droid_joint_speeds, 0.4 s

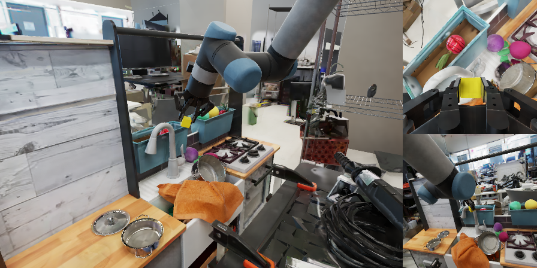R joints -199 -57 111 -173 -84 27, 684 -64 349, 49 -6 -87, -62 -73 -30, 27. Camera 181 459 550, 61 -72 -34, -76 -65 0

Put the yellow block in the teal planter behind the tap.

[-0.04, 0.47, -0.78, 0.23, -0.02, 0.29, 1.00]
